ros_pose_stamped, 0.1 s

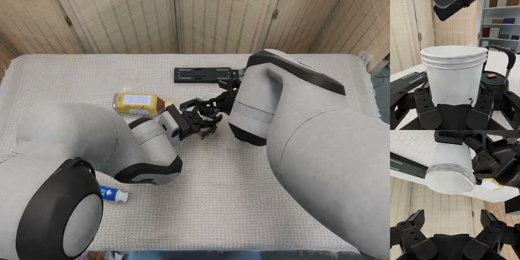R 596 -99 192, 66 53 -54, -60 80 5, 85. L 589 -116 90, 49 -86 -15, -87 -50 0, 58. Camera 197 -29 856, 39 -3 -92, -7 -100 0
right_pose: {position: {x: 0.5956, y: -0.0992, z: 0.1925}, orientation: {x: -0.267, y: 0.836, z: 0.172, w: 0.447}}
right_gripper: {position: 0.0848}
left_pose: {position: {x: 0.5886, y: -0.1158, z: 0.0902}, orientation: {x: 0.657, y: -0.381, z: 0.563, w: 0.326}}
left_gripper: {position: 0.0576}

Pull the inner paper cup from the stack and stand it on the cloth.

right_pose: {position: {x: 0.5974, y: -0.0961, z: 0.1854}, orientation: {x: -0.268, y: 0.834, z: 0.172, w: 0.450}}
right_gripper: {position: 0.0849}
left_pose: {position: {x: 0.5880, y: -0.1152, z: 0.0906}, orientation: {x: 0.657, y: -0.381, z: 0.563, w: 0.325}}
left_gripper: {position: 0.0573}
